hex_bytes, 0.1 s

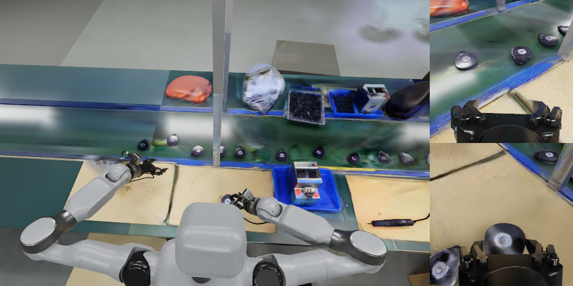R 64 1184 435, -52 76 38, 59 0 80, 69. L -298 1148 636, 45 70 56, 78 -1 -62, 87. Camera 1243, 0 83 56, 100 0 0

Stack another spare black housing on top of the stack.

71A87A71783E8187CB62380080080080080080000F
